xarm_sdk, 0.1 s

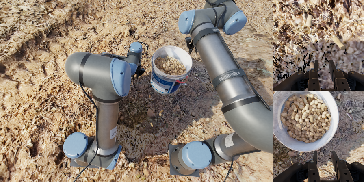R 504 -272 411, 1 0 -100, 18 -98 0, 30. L 550 43 56, 0 0 -100, 25 -97 0, 24. Camera -125 2 1017, 50 2 -86, 7 -100 2
right.set_servo_cartesian([504.5, -272.1, 410.8, -179.9, -0.4, 10.3])
right.set_gripper_position(289)
left.set_servo_cartesian([550.2, 42.7, 56.5, -179.8, -0.3, 14.7])
left.set_gripper_position(229)

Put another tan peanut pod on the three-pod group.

left.set_servo_cartesian([519.3, 51.1, 55.8, -180.0, -0.6, 14.2])
left.set_gripper_position(231)
